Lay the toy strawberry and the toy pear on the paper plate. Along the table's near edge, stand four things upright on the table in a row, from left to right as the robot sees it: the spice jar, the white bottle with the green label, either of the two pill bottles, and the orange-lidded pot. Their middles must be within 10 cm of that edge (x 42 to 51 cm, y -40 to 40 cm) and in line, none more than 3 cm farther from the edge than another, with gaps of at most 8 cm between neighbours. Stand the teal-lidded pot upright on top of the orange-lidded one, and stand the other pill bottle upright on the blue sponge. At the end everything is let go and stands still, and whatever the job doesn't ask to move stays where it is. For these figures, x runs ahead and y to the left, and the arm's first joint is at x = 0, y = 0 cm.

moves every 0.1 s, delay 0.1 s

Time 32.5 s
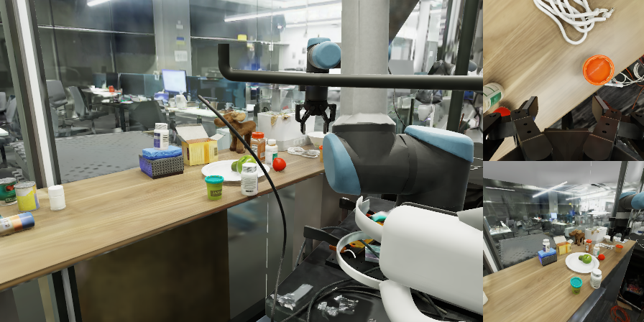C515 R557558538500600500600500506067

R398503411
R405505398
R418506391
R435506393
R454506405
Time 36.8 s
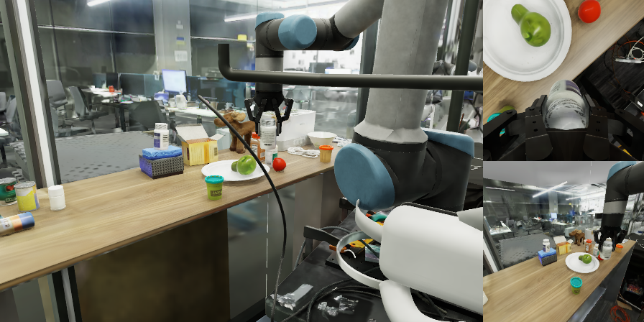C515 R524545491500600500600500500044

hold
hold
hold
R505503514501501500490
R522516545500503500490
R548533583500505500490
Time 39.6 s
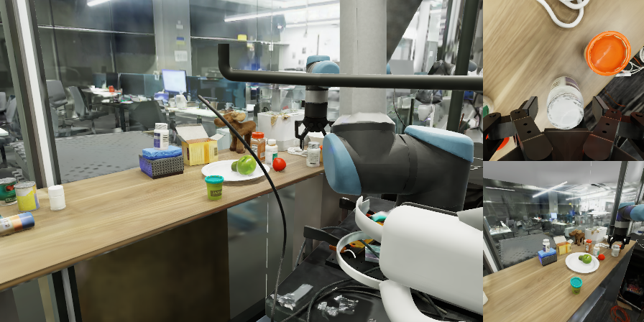C515 R565569539500600500599500489067

R489435500
R479437499
R482461499
R492483500
hold
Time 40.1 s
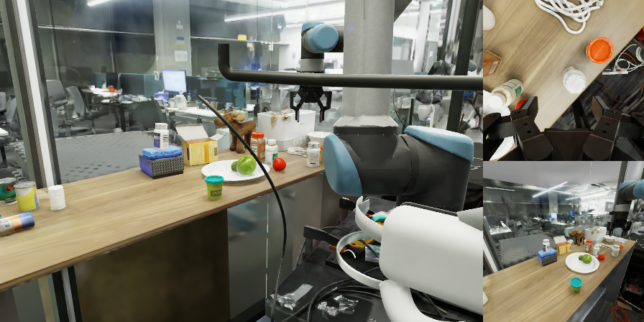C515 R560547539500600500599500489067

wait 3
R481503501
R438513499
R399524494
R404524490
R448514492
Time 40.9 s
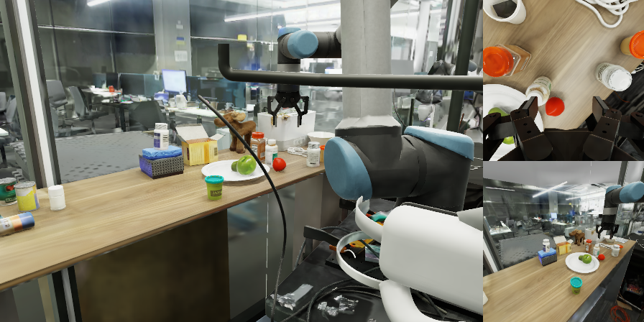C515 R532554537500600500599500489067

R486504497
hold
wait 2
R500507500
R500513500
R500517500
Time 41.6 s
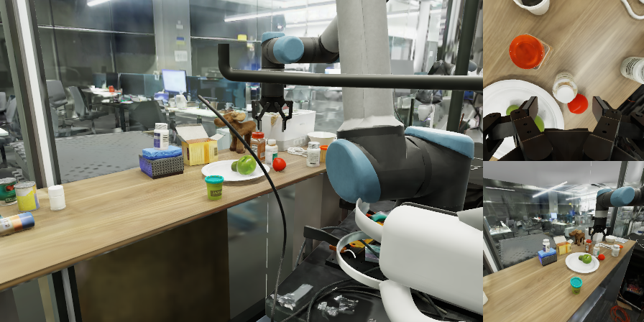C515 R528556536500600501599500489067

R501517500
R501518499
R501518499
R500518498
R500518499
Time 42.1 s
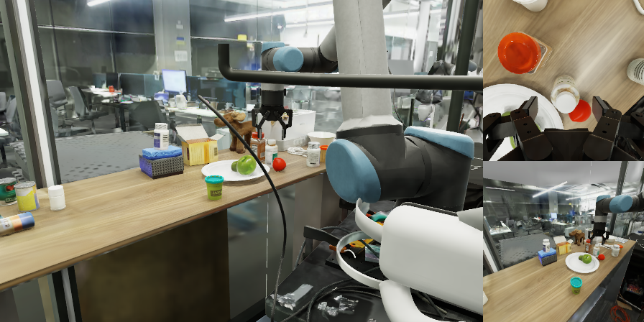C515 R528564536500600501599500489067

R500519498
R501519498
R501519498
R500517499
R500514499
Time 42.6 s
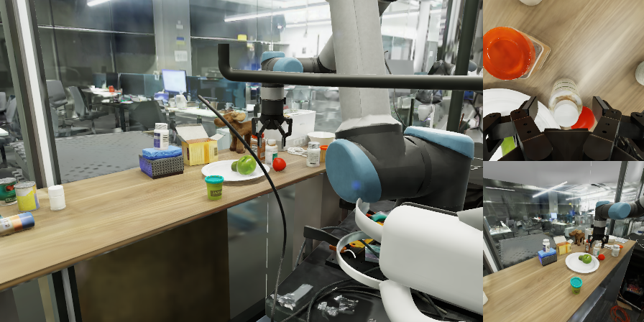C515 R528571537500600501599500489067

R500511498
R501506498499500500460
R500503498499500500460
R500501498499500500460
R500500499500500500460
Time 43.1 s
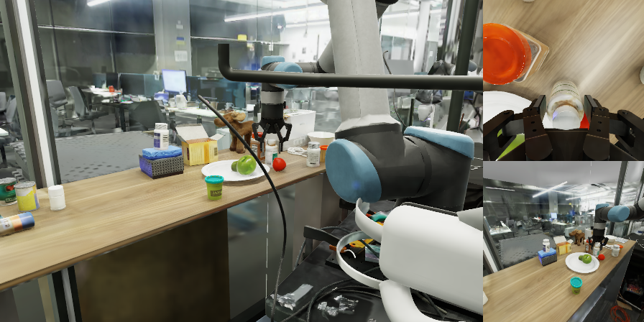C515 R528573536500600500599500489041

R500499499500500500460
R500499499500500500460
R500499499500500500460
R500498499
R500488499
R500478499
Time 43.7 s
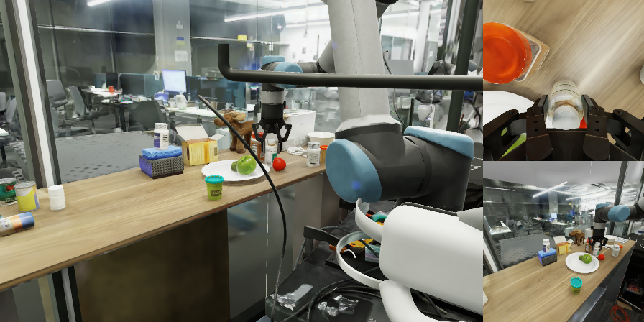C515 R528572536500600500599500489041

R500457500
R500443500
R509435496
R519438492
R533445487500508500490
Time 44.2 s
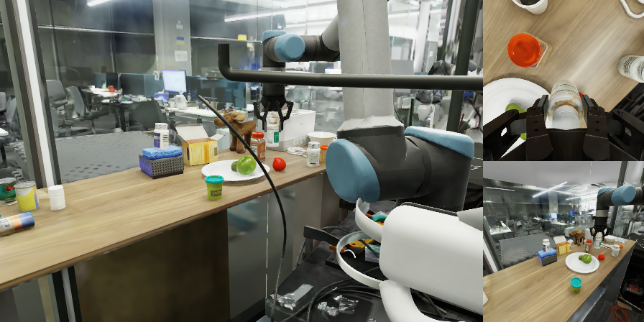C515 R531548534500600500599500489041

R540450484500517500490
R528471489500515500490
R512488495501506500490
hold
hold
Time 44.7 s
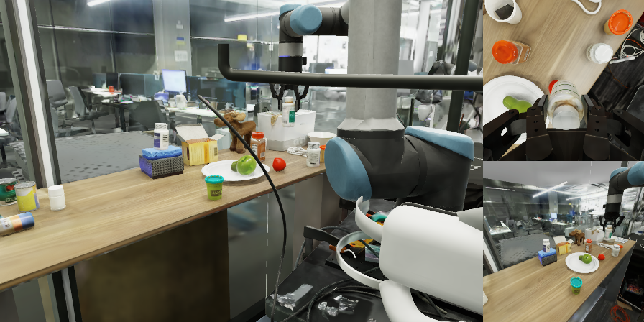C515 R541536531500600500597500474041

hold
hold
R502507500500504500490
R507527500500513500490
R515551499500524500490
R521569494499532500490
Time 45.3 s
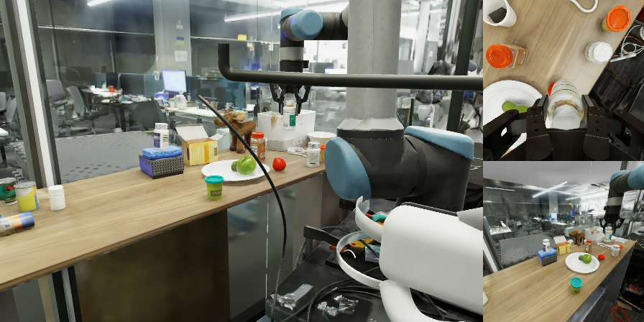C515 R544544530500600501592500461041

R523572489499535500490
R520563486500531500490
R514543489500521500490
R507521494500510500490
R502507499499503500490
